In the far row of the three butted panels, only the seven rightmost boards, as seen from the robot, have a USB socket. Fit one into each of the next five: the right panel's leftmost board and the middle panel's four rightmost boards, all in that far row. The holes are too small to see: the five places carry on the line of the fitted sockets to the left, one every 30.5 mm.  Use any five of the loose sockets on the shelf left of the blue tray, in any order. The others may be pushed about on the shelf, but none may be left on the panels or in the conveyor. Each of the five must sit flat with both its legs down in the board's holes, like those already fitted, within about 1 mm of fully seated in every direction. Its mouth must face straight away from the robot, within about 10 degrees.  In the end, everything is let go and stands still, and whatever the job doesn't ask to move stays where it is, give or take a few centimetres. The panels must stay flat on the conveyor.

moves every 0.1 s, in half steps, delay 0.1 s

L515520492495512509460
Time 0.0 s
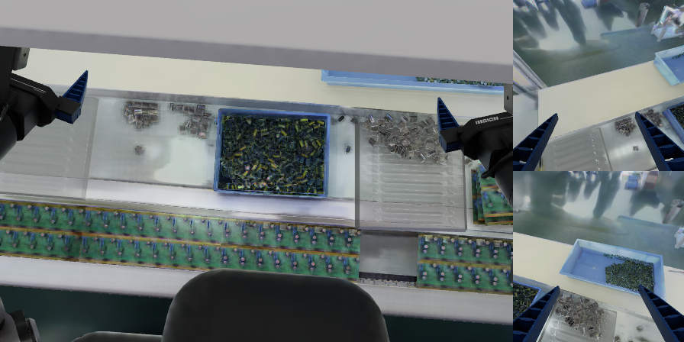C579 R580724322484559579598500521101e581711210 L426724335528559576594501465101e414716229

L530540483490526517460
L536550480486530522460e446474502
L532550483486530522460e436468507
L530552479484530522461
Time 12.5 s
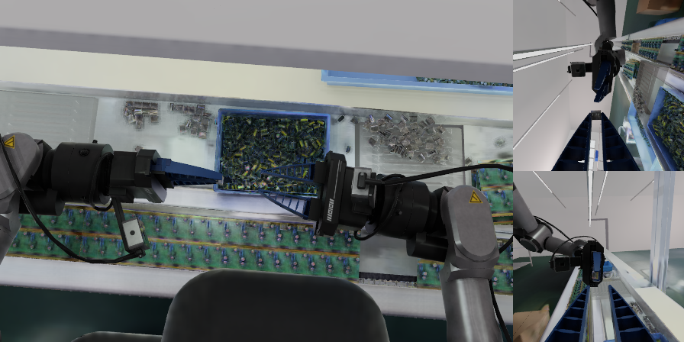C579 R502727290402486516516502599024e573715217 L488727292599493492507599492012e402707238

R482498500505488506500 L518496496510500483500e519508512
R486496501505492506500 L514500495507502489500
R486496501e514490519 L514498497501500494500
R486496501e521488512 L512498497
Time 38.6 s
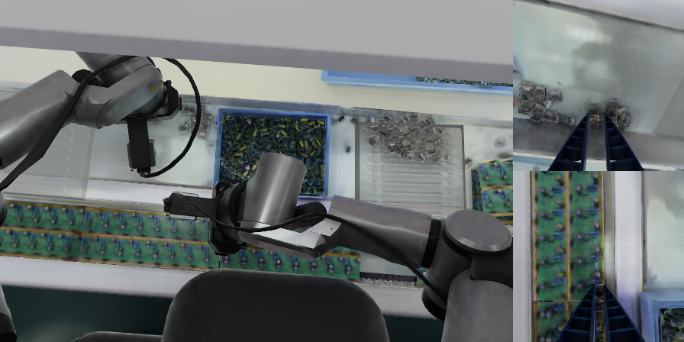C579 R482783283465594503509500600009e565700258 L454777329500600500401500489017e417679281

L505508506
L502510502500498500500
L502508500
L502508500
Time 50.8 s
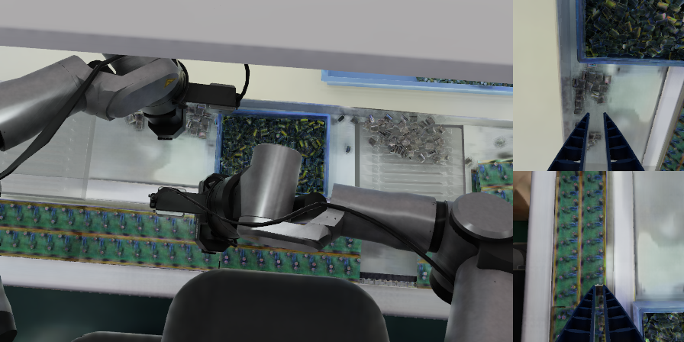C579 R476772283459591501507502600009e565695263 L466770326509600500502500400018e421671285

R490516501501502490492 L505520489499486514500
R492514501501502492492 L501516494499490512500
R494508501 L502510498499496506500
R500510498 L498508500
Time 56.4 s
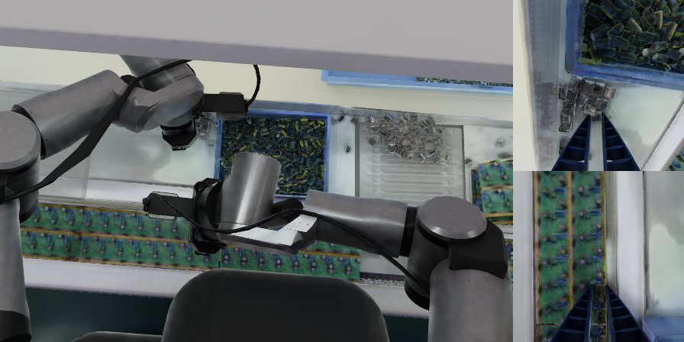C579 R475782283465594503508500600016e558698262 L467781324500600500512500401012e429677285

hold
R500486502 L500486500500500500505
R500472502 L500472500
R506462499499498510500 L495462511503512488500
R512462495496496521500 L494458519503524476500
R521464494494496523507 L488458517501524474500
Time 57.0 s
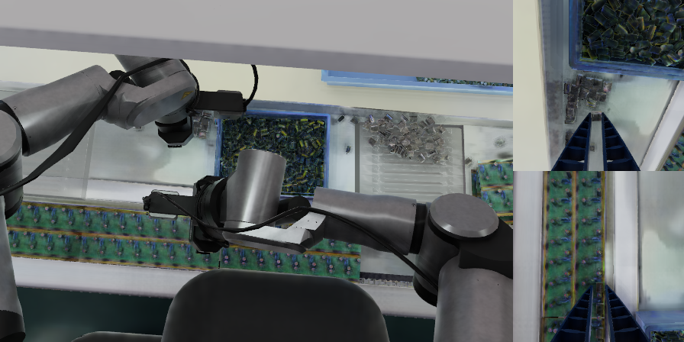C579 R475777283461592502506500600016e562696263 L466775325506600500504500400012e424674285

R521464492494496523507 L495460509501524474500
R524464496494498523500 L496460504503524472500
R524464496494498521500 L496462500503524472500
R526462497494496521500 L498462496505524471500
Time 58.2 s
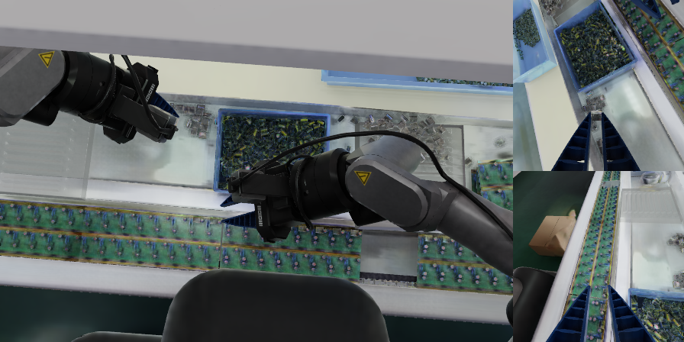C579 R489753282422562487491510599022e590691250 L467751320562578495456530415012e394673269

R525466507494496523500 L509468471515518472500
R525468509496500523500 L511468469515516472500
R523468508496504523500 L513470467517516470500
R523468506498506520500 L513472467519516472500
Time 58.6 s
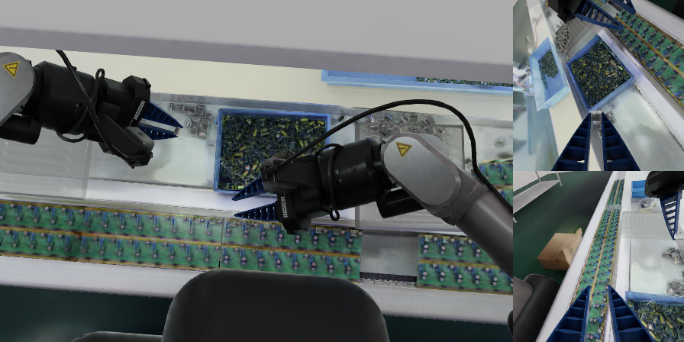C579 R493746284414548484487510599022e592693245 L470744314577564494453550427012e389677262

R523468508502508520500 L515472466519514472500
R521470508502510522500 L517474466519512470500
R519472506500510522500 L518476464519512470500
R517474506500508522500 L521476466519512472500
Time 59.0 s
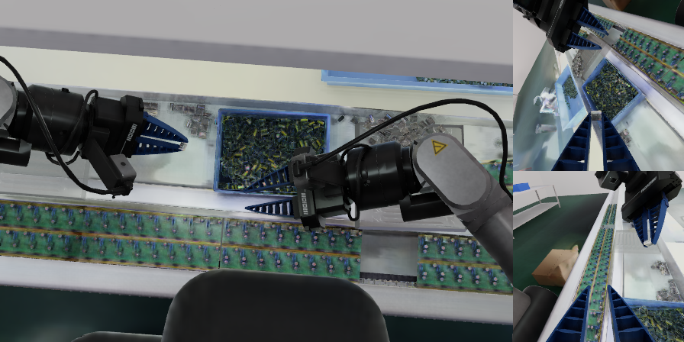C579 R498739286407534489491507599022e594695239 L473739307588547494459570442012e387682254

R513472507502508522500 L521474468521510470500
R511474507500508522500 L523476469523508469500e512550457
R509474505500508524500 L523480469521506470500e516552458
R505478508502510524500 L525480473523504469500
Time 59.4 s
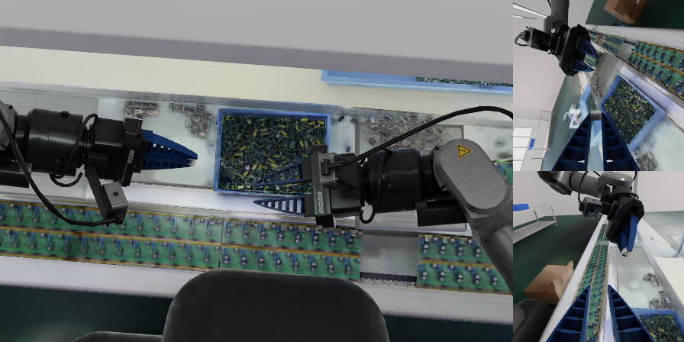C579 R500734287402519495496504600022e594698234 L478733299596528492472587459012e388690247

R505478506502508522500 L524482475523504471500
R503480506500508522500 L526482477523504471500
R499480506500508524500e474528481 L526482481523500469500
R494484503502508524500 L529486485523498469500
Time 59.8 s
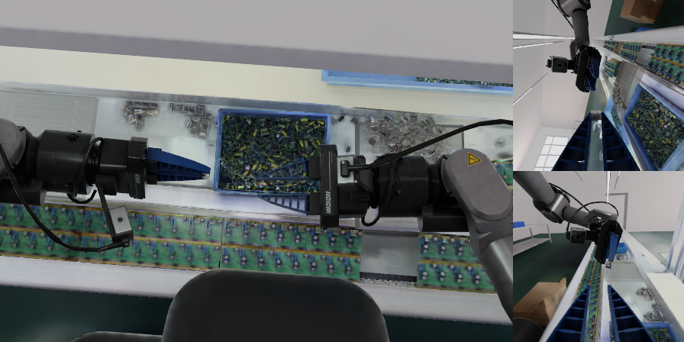C579 R501730289400503501501501600022e591702230 L484729294599508492490597477012e393699241

R492486505502510522500 L527488487521498472500
R496492502499506514500 L516492494512498483500
R494492501499504512500 L514494499510498485500
R492490503501504514500 L516494498514500482500
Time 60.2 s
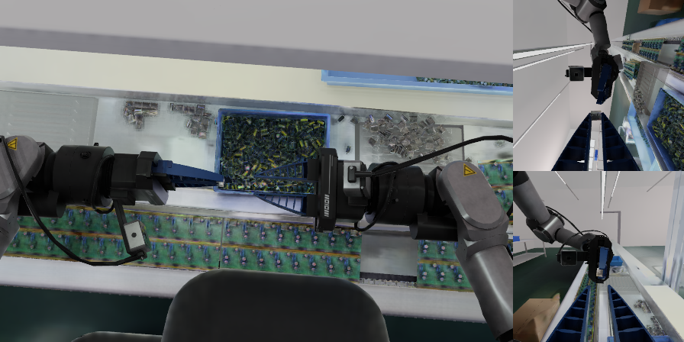C579 R500728289401491506506500600022e586707227 L489727291599492493507599491012e400706238

R492492501501504514500 L518494498512500483500
R494494503501504510500 L512494501509498489500
R492496501499502506500 L510496501504498496500e499496510
R490494501e505496506 L508496501e491492513
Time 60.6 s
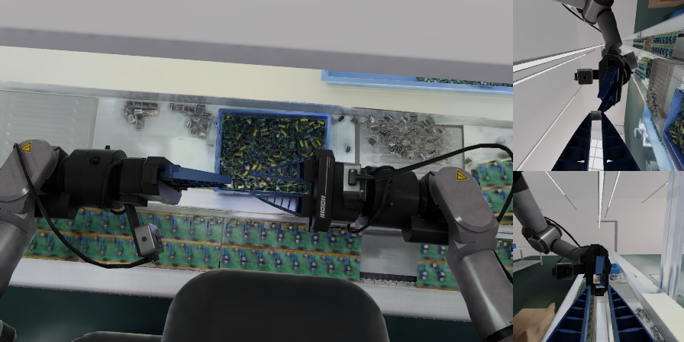C579 R499727290402484508508500600022e582709227 L492726291598483492517599499012e405709239

R488494501e507494507 L510500497
R488496497 L512498499
R488494499 L512496501
R494496501 L508498499
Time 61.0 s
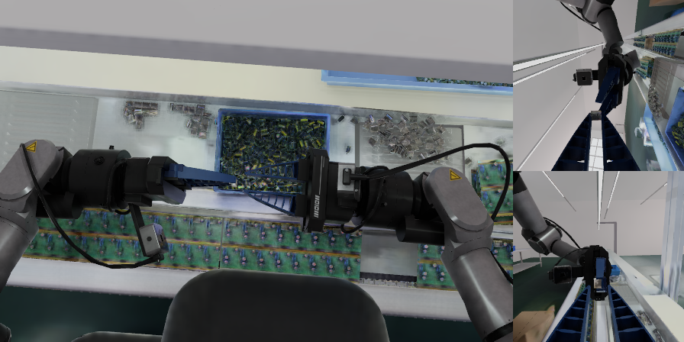C579 R497727290402483509509500600022e583709228 L493726291598483492517599499012e404708240

R496496498
R498496498
R498496498
hold
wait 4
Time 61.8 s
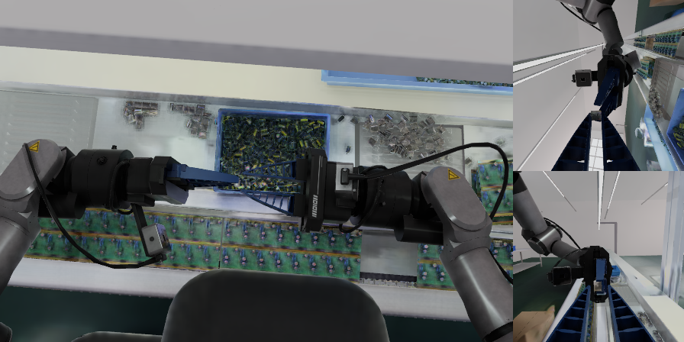C579 R496726290402483508508500600022e583709228 L494726291598483492517599499012e404708240

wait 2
R496500498
R490500499
R492500497
R492500499
R492500499
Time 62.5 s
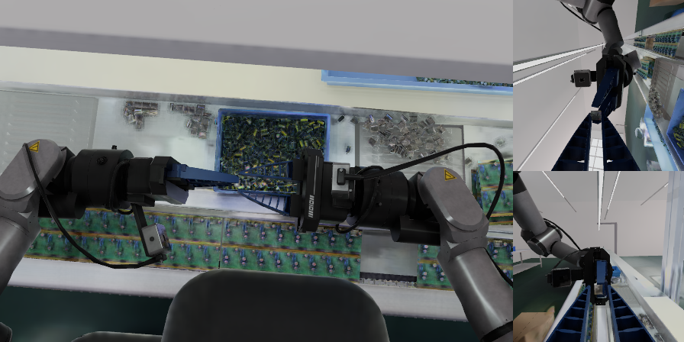C579 R495726290402482508509500600022e582709228 L494726291598483492517599499012e404708240

R494500499502500500478
R498500500502500500478
R500502500500500500491
R500502500500500500493
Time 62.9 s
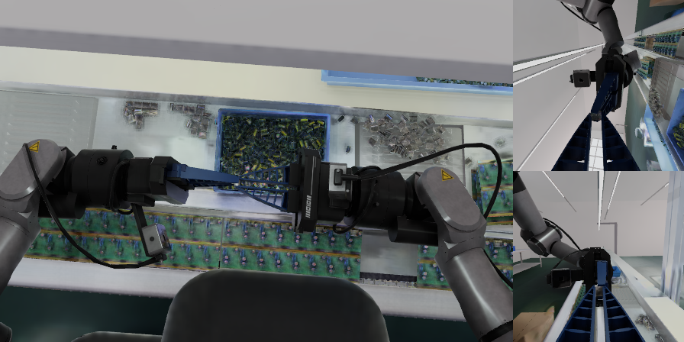C579 R494726290402482508508500600009e582709228 L494726291598483492517599499012e404708240

R500500500500500500493
R500500500500500500493
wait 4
L500498500500500500514
L500500500500500500505
hold
hold
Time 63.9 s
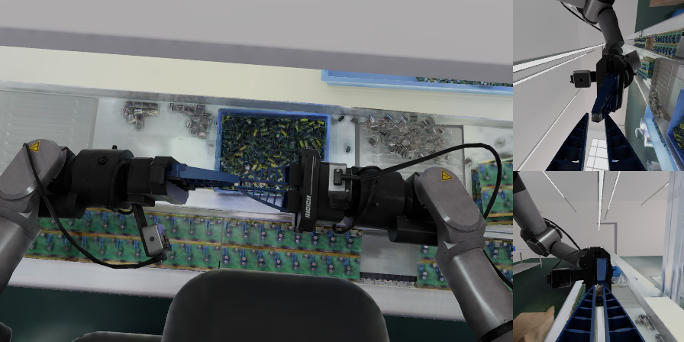C579 R494726290402482508508500600009e582709228 L494726291598483492517599499019e404708240

hold
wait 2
R508504499499496490493 L484502502
R516506498498494482492 L470504503
R518508498500492478493 L463506508491500511500
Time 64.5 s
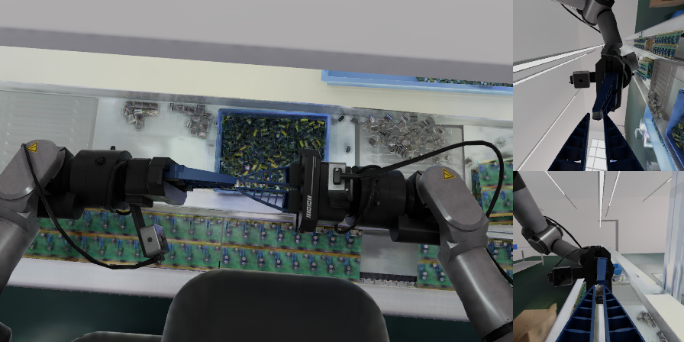C579 R494726290401486507507501600009e584708228 L493726291598483492517599498017e403708240

R514510495498492478493 L465508510480500524500
R510510495498492480493 L465510510479500530500
R507512493498492480492 L465512510479502530500
R501514494498492478492 L465512514477502531500
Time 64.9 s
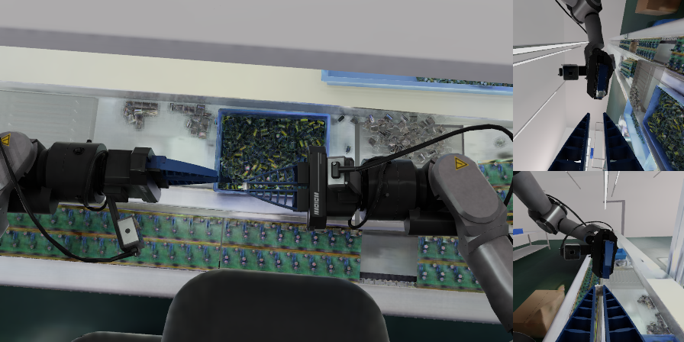C579 R497729289400502502502503600009e590703231 L485728293600498493500599484017e395701241

R499514494498492478492 L466512518479500530500
R495516492500492480492 L464514522481498528500
R495518492500492480492 L464516524479496528500
R491518493498492478492 L465516528479494530500
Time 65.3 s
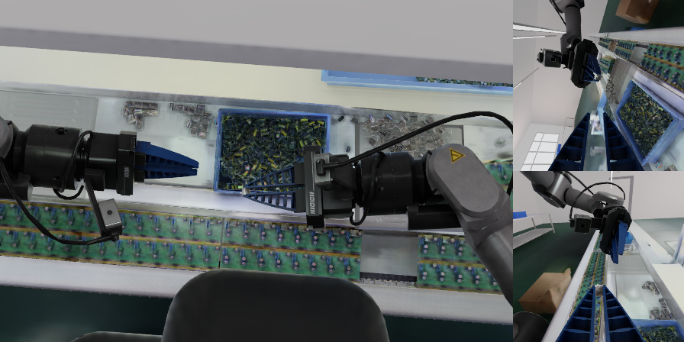C579 R496733287402517496497505600009e593698234 L478731297598519493480592467017e388692244

R489518493498492478492 L465516528481494530500
R485520491498490480492 L463516530481494530500
R485522491498490480492 L463518532481492530500
R483522494498492480493 L463520534481490530500
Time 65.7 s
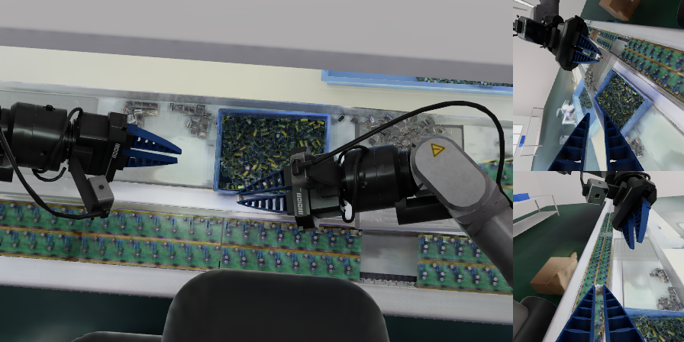C579 R494738286406532490492508599009e594694240 L470735303592539493463579451017e385683250

R481522494500492478493 L463522534481488528500
R479524494500492478492 L466522536483488528500
R477524492498492480492e479498530 L466524536483488530500
R475526493500496480493e482500522 L467524536483486530500
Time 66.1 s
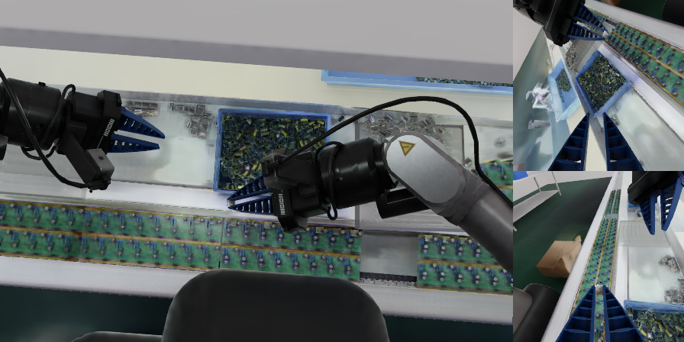C579 R490743284413546485489512599009e592691246 L463740310582556494453562437017e385676256

R471524493504500481492 L467524536485484530500
R471524493506502481492 L469524533487482530500
R471526491506502479492 L469526533487482530500
R471526493506502479492 L471528531487482528500
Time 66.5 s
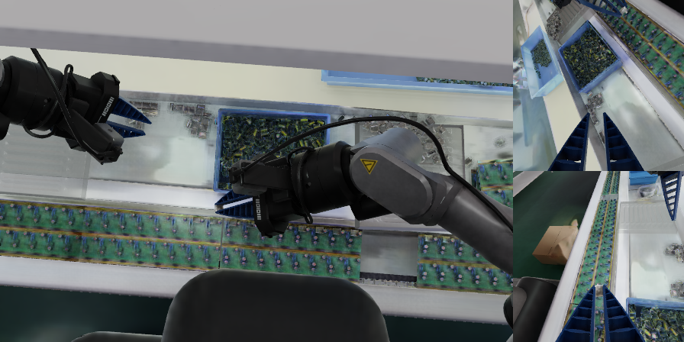C579 R485750284421560487493512599009e589691251 L456746317569572496451542424017e387671262

R469526493504502481492 L475528529487482528500
R469528493504502481492 L478530524487482528500
R469530493506502479492 L480528524489482527500e525502526
R469528495506502479492 L482530520491480529500
